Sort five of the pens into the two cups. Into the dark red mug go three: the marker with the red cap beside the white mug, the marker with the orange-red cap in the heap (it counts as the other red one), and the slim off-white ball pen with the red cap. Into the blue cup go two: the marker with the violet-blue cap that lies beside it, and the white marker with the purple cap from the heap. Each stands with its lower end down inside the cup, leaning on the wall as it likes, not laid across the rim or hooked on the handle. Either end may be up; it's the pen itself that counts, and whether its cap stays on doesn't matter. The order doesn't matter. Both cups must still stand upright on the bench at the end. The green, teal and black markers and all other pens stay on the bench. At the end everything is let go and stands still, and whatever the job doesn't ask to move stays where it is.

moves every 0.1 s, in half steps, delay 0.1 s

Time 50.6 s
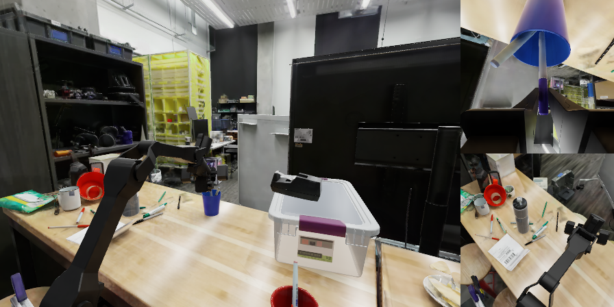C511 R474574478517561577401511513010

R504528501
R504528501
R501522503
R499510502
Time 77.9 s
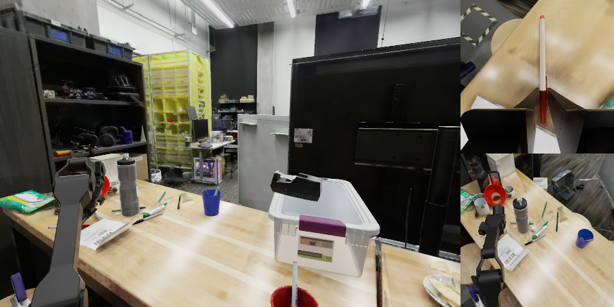C511 R349608442456590500494496600008

R513474500
R511470499
R511470499
R511472499
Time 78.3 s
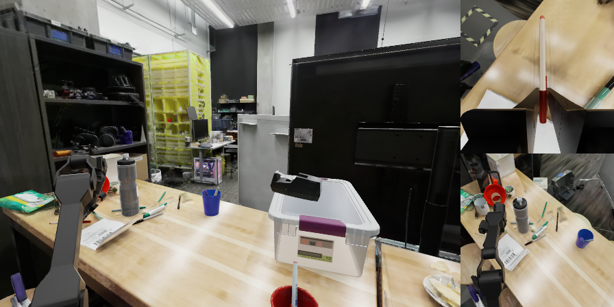C511 R352603442456590500494497600008

R509474499
R507486498
R503496499
hold
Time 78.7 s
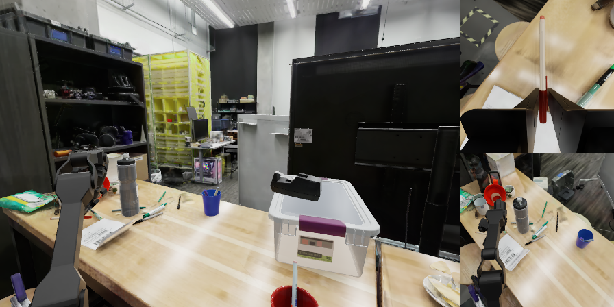C511 R353599442456590500494497600008

hold
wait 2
R529484488503498490492
R592452454503488470492
R640424421502478454492
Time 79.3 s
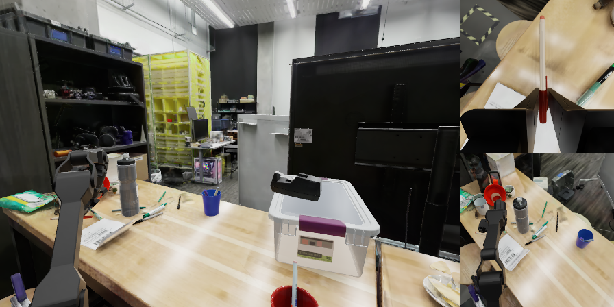C511 R357597440460592501492496600008

R627432423501478458492
R562468457498488480492
R511496491
hold
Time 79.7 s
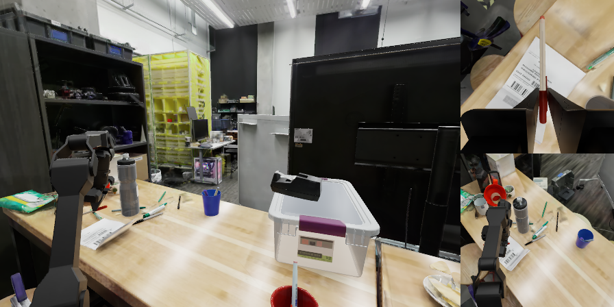C511 R376586429480598497479499598008

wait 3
R505498504503500499492
R525498512505502497492
R552494523511504499492
R582488532518506497492
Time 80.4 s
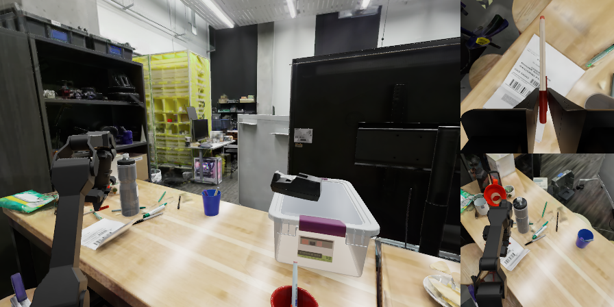C511 R381586431480598500481496598008

R608484536521508494492
R635480538524512491492
R658476531527512488492
R678474521529514482492
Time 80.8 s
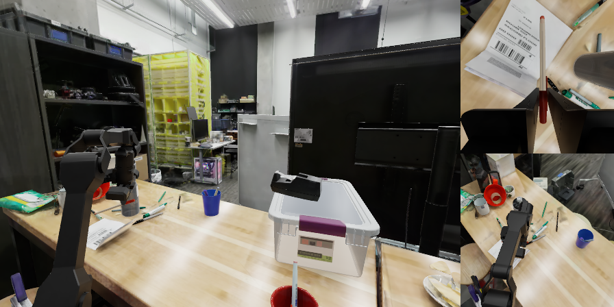C511 R402583438485598515486483598008

R696470503531516476492
R708468484530520472492
R718466460527522467492
R718466433523524461492
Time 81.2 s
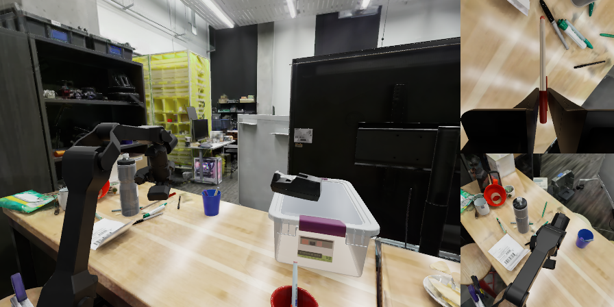C511 R442577437503593536493465593008

R715464404518526457492
R704464378513528454492
R686464355504532453492
R665466336500534454492
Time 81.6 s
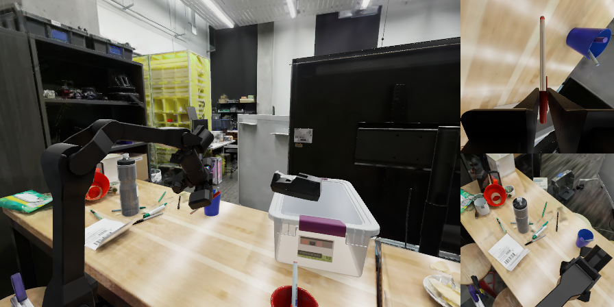C511 R484570417536583542497456590008

R640464324494534452492
R616468312489536455492
R589470312484536459492
R562474316482536463492
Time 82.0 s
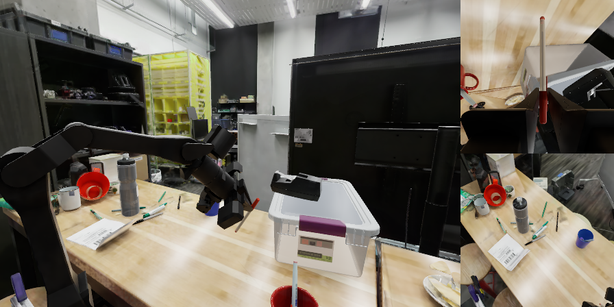C511 R512563381569568526505460591008

R540476326479534468492
R521478341479532472492
R507482359480530477492
R498488382481526481492
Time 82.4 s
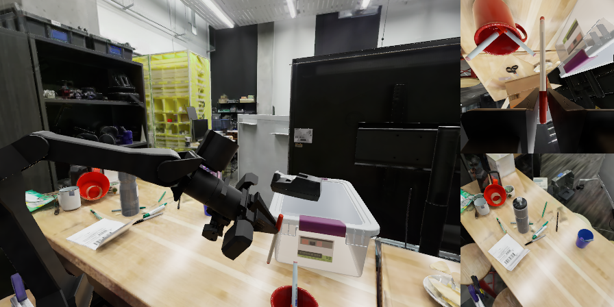C511 R520558347585553500518470594008

R494490406483522486492
R492492432488516492492
R494496460493508496492
R497498484
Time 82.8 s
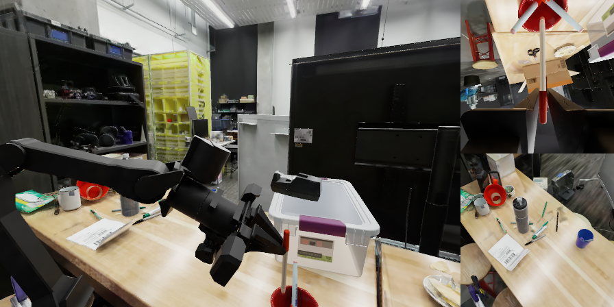C511 R519556330588545484529477593008

hold
hold
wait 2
R501512503
R503522505
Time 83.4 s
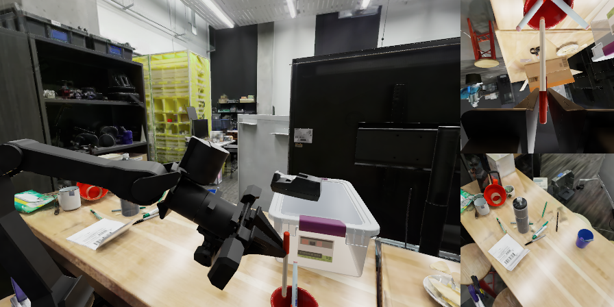C511 R518556329588544483529478593008

R501524504
R503524505
R502526507
R503530505
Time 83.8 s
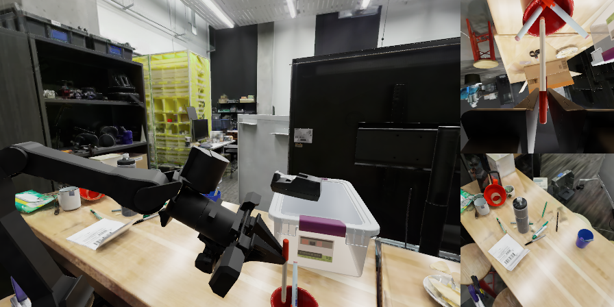C511 R519560330588544484528478593008

R503532505
R502532507
R502530507
R503530505
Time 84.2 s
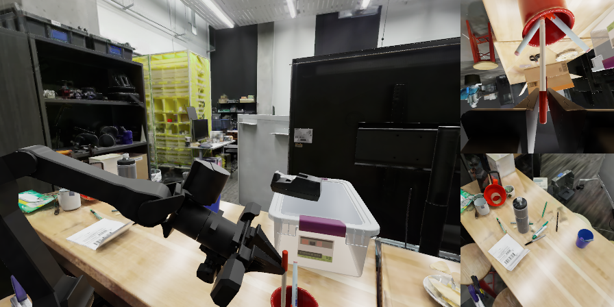C511 R519566331588544484528478593008

R503520503
R503520503
R503526505
R502530507
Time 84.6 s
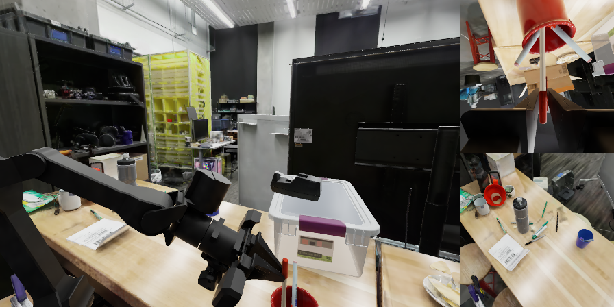C511 R519571332588544484528478593008

R502530507
R502532507
R503530505502500501492
R503528505
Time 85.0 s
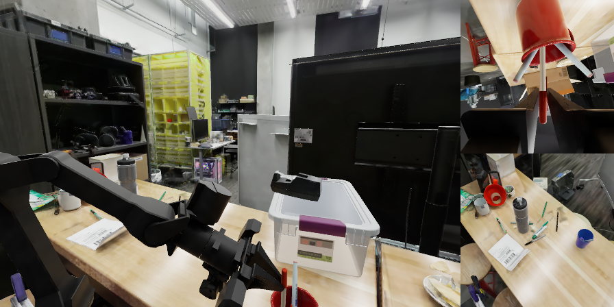C511 R520576334588544484528478593008

R501520504
R499508502
hold
R500502500500502500514
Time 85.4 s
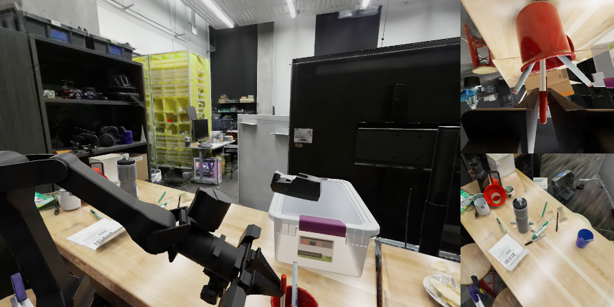C511 R520580334588544484528477593008

R500500500500502500513
R500502500499500502512
hold
hold
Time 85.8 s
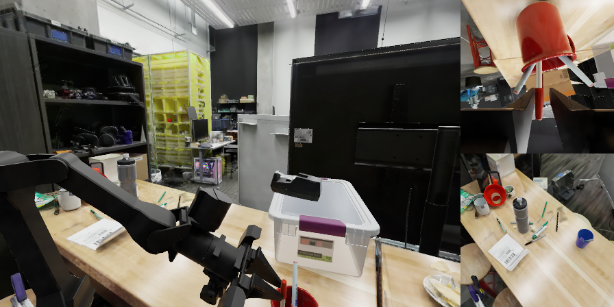C511 R520580334588544483529477593019

hold
hold
R492492499
R485482502
R480476504
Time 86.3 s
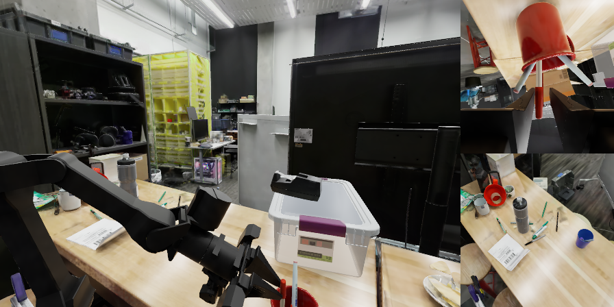C511 R518578334588545484529478593019

R480476504
R482478503
R482480503500500500521
R482478503500500500521
